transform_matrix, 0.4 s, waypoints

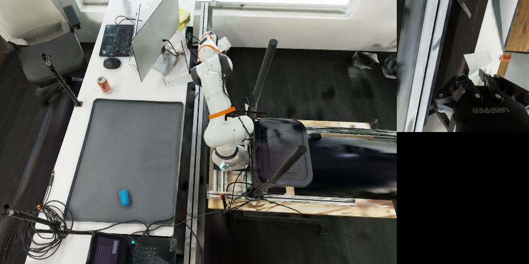R -235 631 20, -69 -27 -67, -62 -24 74, 39. Camera -118 -581 1463, -3 46 -89, 100 6 0
matrix: 0.366 -0.623 -0.691 -0.235 -0.930 -0.243 -0.274 0.631 0.003 0.743 -0.669 0.020; gripper: 0.039

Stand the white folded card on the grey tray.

matrix: 0.365 -0.623 -0.692 -0.235 -0.931 -0.240 -0.274 0.631 0.004 0.744 -0.668 0.020; gripper: 0.035
